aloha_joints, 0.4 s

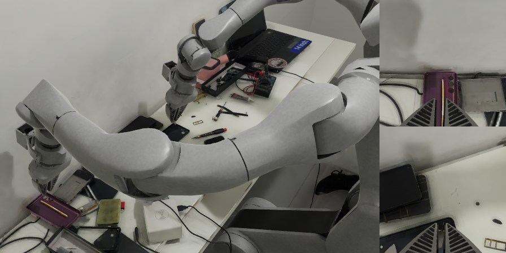R joints 28 -27 -124 -94 165 4 -59, 597 -115 52, 33 -12 -94, -34 -94 -1, 8. L joints 0 55 65 -68 -106 69 32, 662 382 107, 38 1 -93, 1 -100 0, 11. Camera -79 780 926, 43 -64 -63, -83 -55 -1
[-0.006, 0.964, 1.138, -1.188, -1.843, 1.198, 0.550, 0.09, 0.492, -0.475, -2.158, -1.635, 2.874, 0.071, -1.028, 0.07]

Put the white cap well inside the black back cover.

[-0.006, 0.964, 1.138, -1.188, -1.843, 1.198, 0.550, 0.09, 0.447, -0.444, -2.168, -1.645, 2.826, 0.066, -0.990, 0.02]
